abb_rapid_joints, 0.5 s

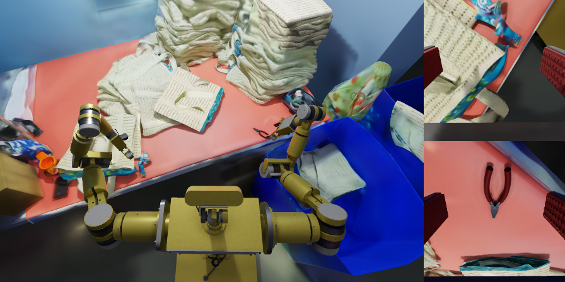R joints -40 110 -79 98 0 -129 -53, 555 -318 70, 27 38 -88, -84 54 -2, 83. L joints -156 -61 117 -117 -91 142 -33, 361 440 197, 1 -2 -100, -68 -73 1, 83. Camera -113 -5 1192, 47 2 -88, 1 -100 -2
T_ROB_R: MoveAbsJ [-39.9,109.7,-79.4,97.9,-0.1,-128.7,-52.6], vmax, fine, tool0;
T_ROB_R: g_MoveTo 83.0;
T_ROB_L: MoveAbsJ [-156.2,-60.9,117.2,-116.8,-91.1,142.5,-33.0], vmax, fine, tool0;
T_ROB_L: g_MoveTo 83.0;

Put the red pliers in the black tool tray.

T_ROB_R: MoveAbsJ [-39.3,111.3,-78.5,97.5,-2.2,-128.4,-50.2], vmax, fine, tool0;
